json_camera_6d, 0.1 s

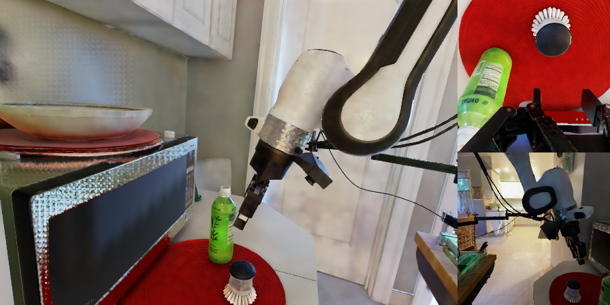R 28 136 505, -39 88 28, -24 19 -95, 49. Camera 428, 7 -97 -21
{"arm": {"position": [0.028, 0.136, 0.505], "rotation": [0.889, 0.437, -0.139, -0.243, 0.191, -0.951], "gripper": 0.049}}

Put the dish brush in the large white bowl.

{"arm": {"position": [0.019, 0.158, 0.509], "rotation": [0.880, 0.451, -0.147, -0.252, 0.182, -0.950], "gripper": 0.048}}
